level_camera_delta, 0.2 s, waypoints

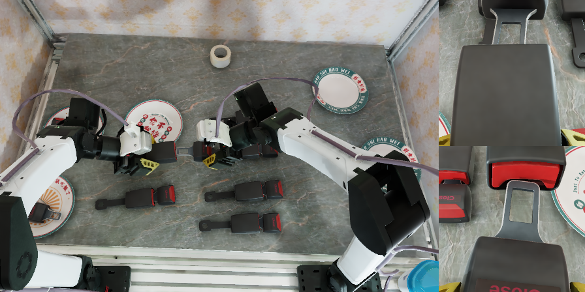R -16 719 298, -78 63 -7, -13 -4 99, 54. L -147 721 288, 82 56 11, 13 1 -99, 49. Camera 839, 2 92 40, 100 -2 0

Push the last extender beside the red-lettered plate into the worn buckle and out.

R497497512503491500459 L501500500501501498457
